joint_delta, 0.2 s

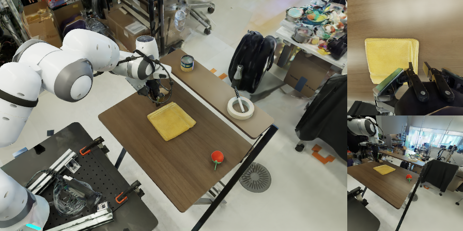R joints 15 56 2 -84 -14 135 29, 666 181 70, -2 -15 -99, 5 99 -15, 32. Camera 217 -528 1094, 37 47 -80, 78 -62 0

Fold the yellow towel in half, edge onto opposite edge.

R510515488524493492513501
